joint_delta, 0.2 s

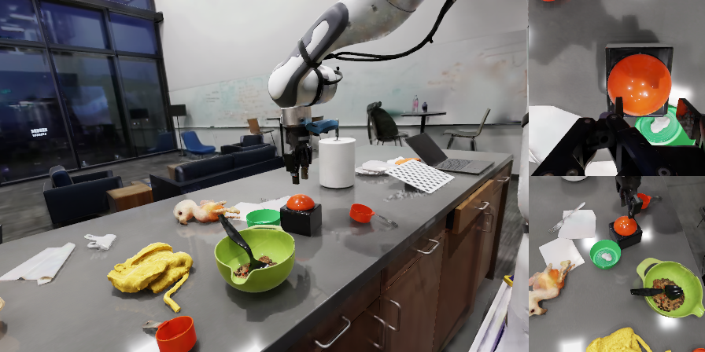R joints -4 7 -7 -115 1 121 -26, 564 -110 169, -2 0 -100, -24 97 1, 57. Camera 27 487 397, 74 -62 -25, -66 -75 -8

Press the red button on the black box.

R499515501475507551491460
